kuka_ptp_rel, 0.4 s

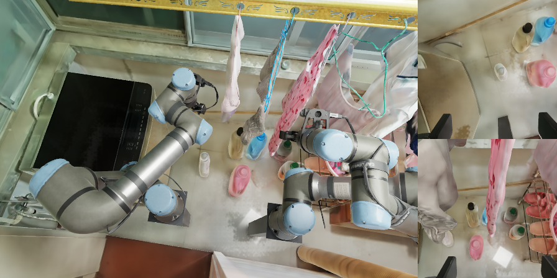R joints -3 -37 -108 -124 63 86, 262 -205 1262, 48 -2 -88, 0 -100 2, 87. L joints 59 -110 121 -109 -84 -15, 405 218 1092, 18 1 -98, -28 -96 -6, 88. Camera -128 62 2103, 37 5 -93, 14 -99 0

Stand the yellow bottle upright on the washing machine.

L: PTP_REL {A1 0.38, A2 14.13, A3 6.72, A4 -21.72, A5 -2.64, A6 6.84}
